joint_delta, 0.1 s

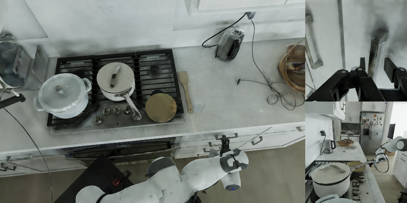R joints -30 57 1 -84 94 134 -54, 751 -254 -154, 76 42 -49, 35 36 86, 34. Camera 195 -135 1050, 35 29 -89, 64 -77 0

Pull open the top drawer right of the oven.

R500501501499502499497466
